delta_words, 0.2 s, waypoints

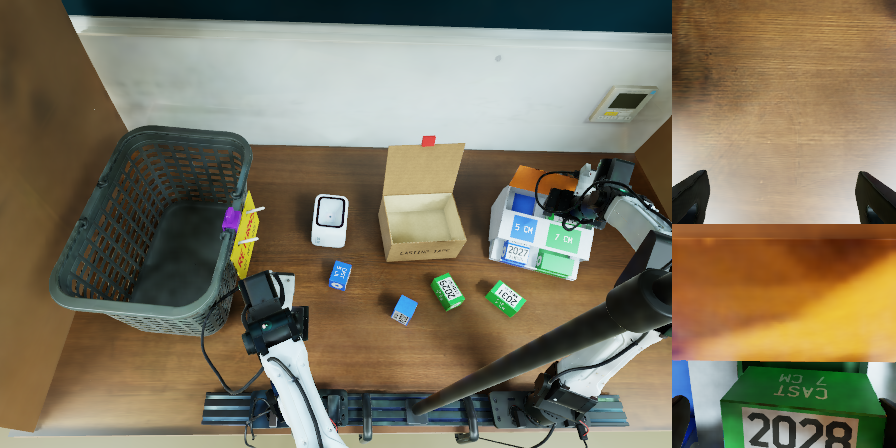R 619 817 576, 15 83 53, 96 -1 -27, 94. L -84 836 285, -1 91 42, 100 0 2, 75. Camera 940, 3 84 54, 100 -4 0

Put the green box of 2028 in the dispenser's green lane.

R right 4 down 14 near 5 tipnear 2 tipleft 1 close 1 L right 0 tipaway 0 open 1
